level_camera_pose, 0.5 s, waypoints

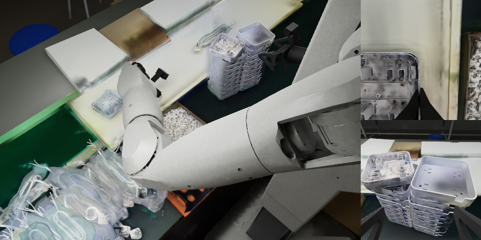R 313 740 828, -66 35 66, 71 0 71, 89. L -110 954 770, 22 95 22, 70 0 -71, 2. Camera 980, 0 82 58, 100 0 0
R578685457434535566571500571089 L473739443522595522570500429002

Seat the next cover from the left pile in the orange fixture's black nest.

L472739443522595523570501429026
